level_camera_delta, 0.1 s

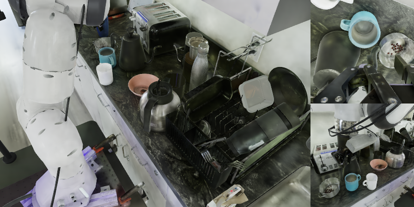R -271 560 1063, 14 97 18, -77 -1 63, 39. Camera 775, 0 71 70, 100 0 0

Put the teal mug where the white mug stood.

R504492482497499500501
